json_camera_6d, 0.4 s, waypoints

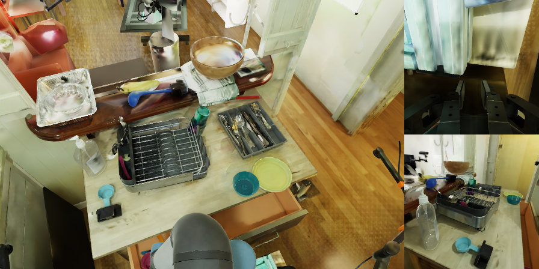R -215 607 969, 5 32 95, -92 39 -8, 24. Camera 1069, 0 -60 -80
{"arm": {"position": [-0.215, 0.607, 0.969], "rotation": [0.390, 0.865, -0.315, -0.919, 0.385, -0.080], "gripper": 0.024}}

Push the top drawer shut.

{"arm": {"position": [-0.217, 0.601, 0.978], "rotation": [0.395, 0.877, -0.273, -0.918, 0.390, -0.076], "gripper": 0.023}}
